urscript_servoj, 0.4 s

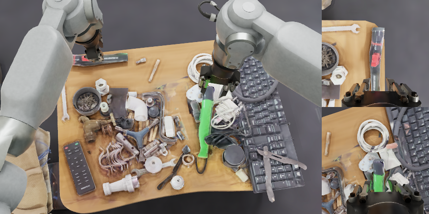R joints 10 56 -46 80 167 -31 87, 514 -129 85, -3 8 -100, -25 -97 -7, 39. L joints -1 -72 22 -50 -147 -20 -75, 687 141 53, 21 -11 -97, 98 -3 22, 36. Camera 127 47 1009, 37 -5 -93, -12 -99 0
servoj([0.1823, 0.9783, -0.8054, 1.4045, 2.9064, -0.5396, 1.5190]) # right
rq_move(152) # right
servoj([-0.0226, -1.2489, 0.3865, -0.8758, -2.5732, -0.3489, -1.3100]) # left
rq_move(160) # left

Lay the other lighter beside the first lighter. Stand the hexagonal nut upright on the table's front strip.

servoj([0.1840, 0.9898, -0.8061, 1.3898, 2.9023, -0.5440, 1.5169]) # right
rq_move(149) # right
servoj([-0.0378, -1.2374, 0.3860, -0.9034, -2.5726, -0.3646, -1.3375]) # left
rq_move(159) # left
